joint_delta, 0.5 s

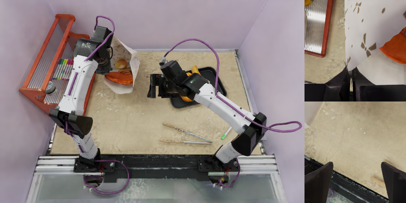R joints 45 90 89 -48 0 36, 275 -2 239, 46 46 -76, 25 -89 -39, 78. L joints -17 103 124 -85 -20 -20, 363 243 294, 49 20 -85, 17 -98 -13, 4. Camera -155 24 977, 47 -1 -88, -1 -100 0

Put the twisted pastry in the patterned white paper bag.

R403414358588456374499 L500500500500500500496
